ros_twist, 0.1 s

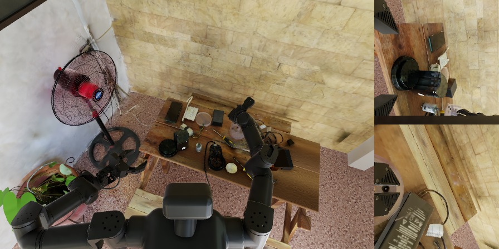R 688 -377 76, 33 -35 -88, -73 -68 -1, 12. L 423 247 140, 70 -58 -42, -64 -77 0, 99. Camera -98 0 1244, 55 -1 -83, 0 -100 1

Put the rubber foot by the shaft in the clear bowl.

right_twist: {linear: {x: -0.003, y: -0.004, z: -0.027}, angular: {x: 0.00, y: 0.00, z: 0.00}}
right_gripper: {position: 0.000}
left_twist: {linear: {x: 0.000, y: 0.000, z: 0.000}, angular: {x: 0.00, y: 0.00, z: 0.00}}
left_gripper: {position: 0.098}
